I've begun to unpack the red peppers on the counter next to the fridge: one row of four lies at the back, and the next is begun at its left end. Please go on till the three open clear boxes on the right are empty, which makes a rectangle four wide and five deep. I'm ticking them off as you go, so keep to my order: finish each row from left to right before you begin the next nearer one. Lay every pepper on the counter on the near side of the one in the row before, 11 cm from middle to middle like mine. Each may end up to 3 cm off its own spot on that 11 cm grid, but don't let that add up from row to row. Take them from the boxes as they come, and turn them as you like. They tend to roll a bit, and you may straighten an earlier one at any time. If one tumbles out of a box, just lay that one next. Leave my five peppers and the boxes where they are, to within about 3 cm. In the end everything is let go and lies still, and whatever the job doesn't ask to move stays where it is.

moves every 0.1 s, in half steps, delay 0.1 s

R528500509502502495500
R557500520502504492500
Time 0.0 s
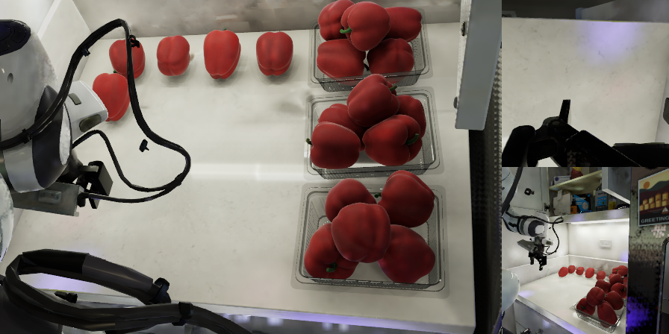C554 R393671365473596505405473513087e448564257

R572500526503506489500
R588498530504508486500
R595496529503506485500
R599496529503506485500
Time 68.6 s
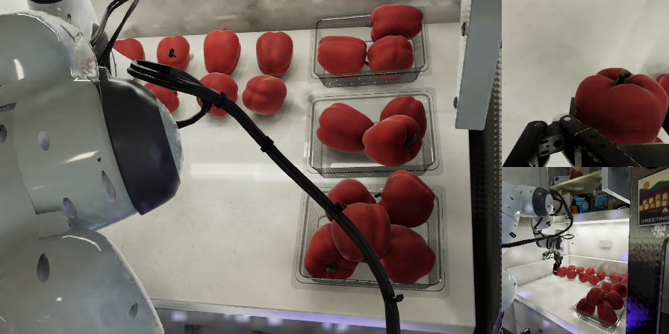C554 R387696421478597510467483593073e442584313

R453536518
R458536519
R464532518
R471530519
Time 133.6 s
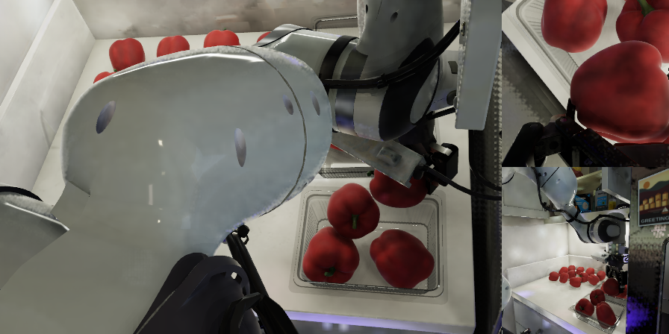C554 R520678366504600499432503573078e462565273

R497482506496512498490
R501500502492508498490
R502504499492508498490
R503504501492506498490
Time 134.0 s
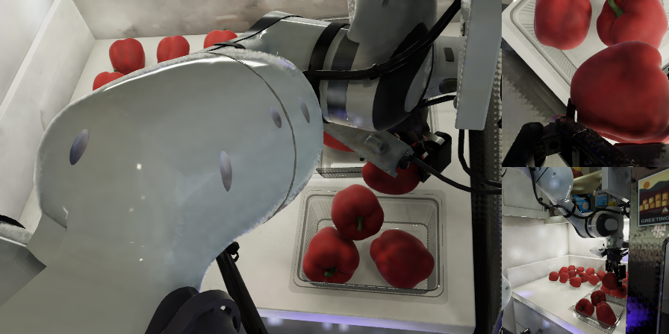C554 R519676366504600500434503575078e461565270

R503504505494504497490
R504502507495502498490
R507502508
R508500507
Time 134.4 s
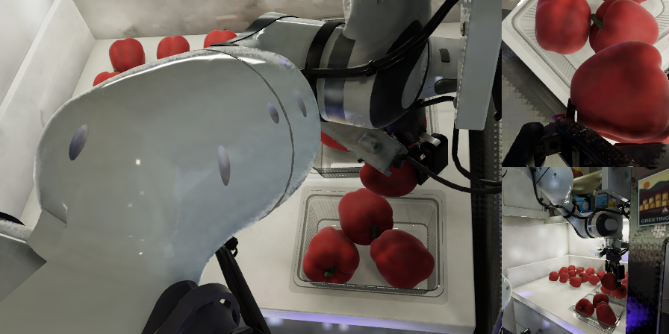C554 R519676366505600498435505576078e461565271

R507500505
R504500502
hold
hold
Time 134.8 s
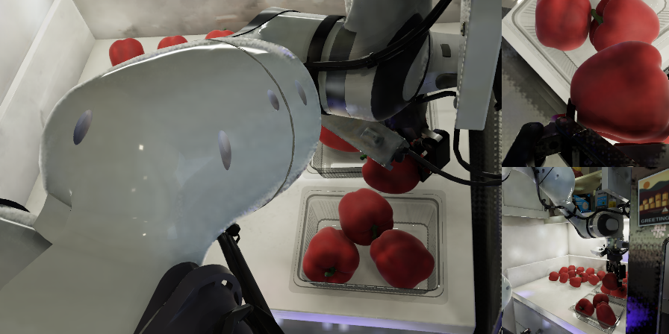C554 R520676367505600497436506576078e461565272

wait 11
R481486520
R466476542500500500490
R462472551
R451480564
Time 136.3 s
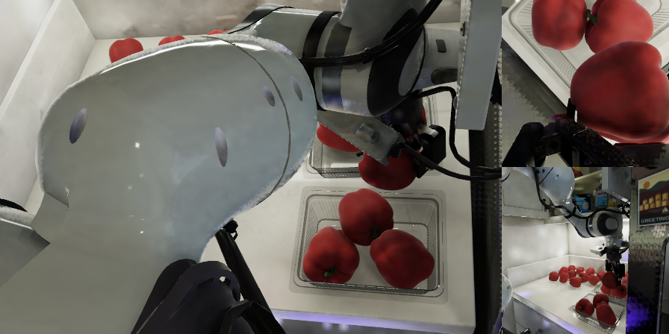C554 R517674370505600497434506575078e461565273

R445494573
R440508580
R455514567497506499490
R454524565498508497490
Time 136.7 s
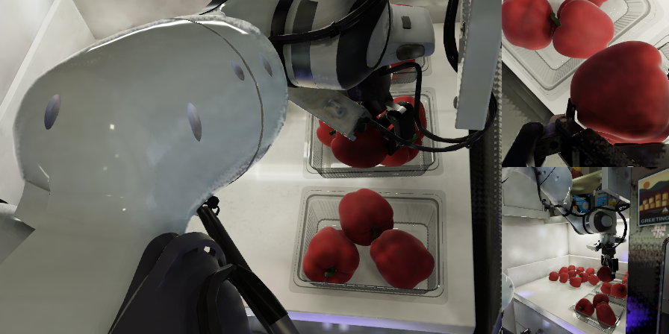C554 R508672379505600498434505575078e460566276

R451528567502512496490
R442532572506512494490
R437536579516518491490
R433540581521524488490
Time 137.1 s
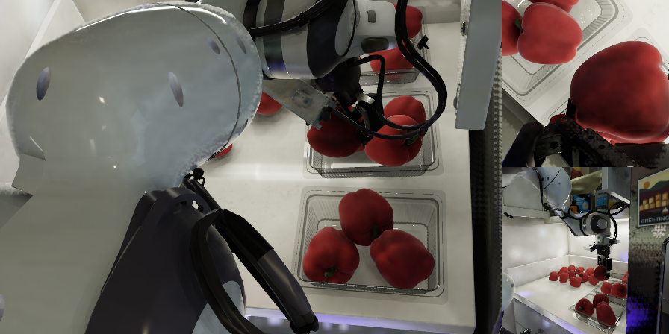C554 R499675387507600500437505578078e458566280

R443540569523524487490
R442544560523526484490
R442544556527528482490
R445542549525526483490
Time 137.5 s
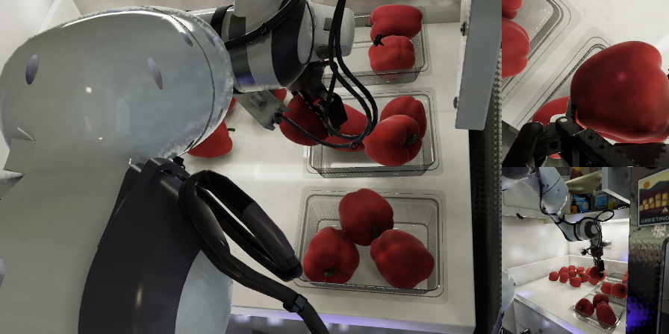C554 R490679396514599510447499585078e456567283

R441546550526526485490
R437550552528526484490
R443548549526524485490
R440558548527524487490
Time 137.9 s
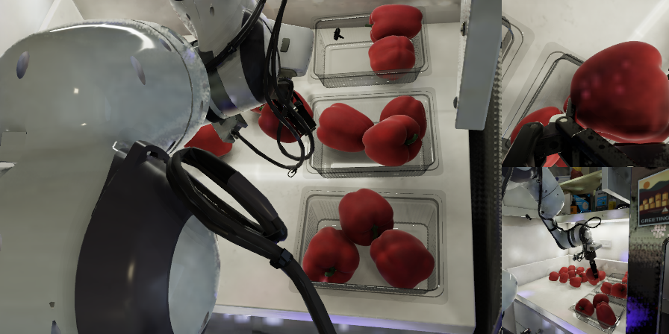C554 R481684403524595520458492590078e454568286

R438564549529526486490
R445564545526524490490
R452570541525522491490
R462570535523520492490
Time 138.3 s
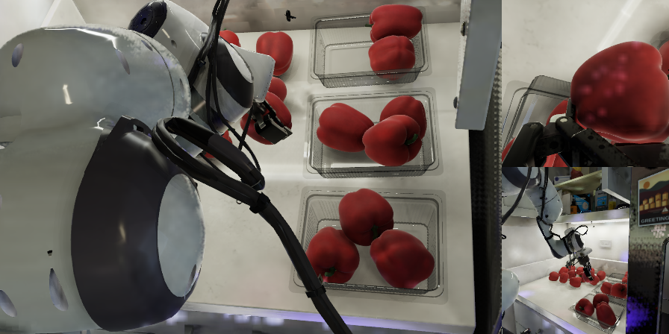C554 R473691408534590528468483593078e451570292

R475566533523518492490
R481556531519514494490
R486550528514510497490
R489544525510506497490
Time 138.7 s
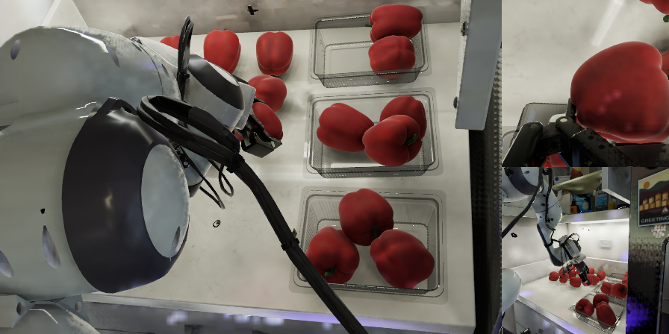C554 R470698410540586532474477594078e448572297

R492540523506504499490
R493538520506502499490
R492534518
R493534516
